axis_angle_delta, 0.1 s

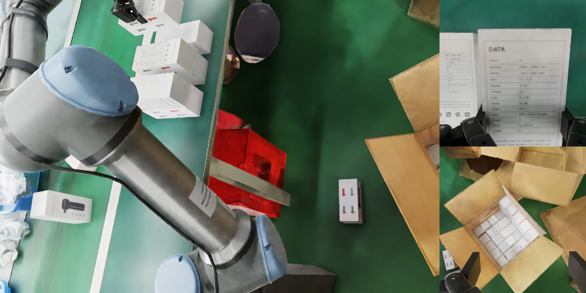R 368 -309 1148, 46 0 -89, 2 -100 1, 88. L 582 655 945, 0 0 -100, 97 25 0, 69. Camera 205 -175 1584, 10 57 -81, 34 -79 -51

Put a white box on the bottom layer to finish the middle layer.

left position: 0.2 0.1 -5.1; rotation: 0.25 -0.43 -0.87 0.1; gripper: 6.9
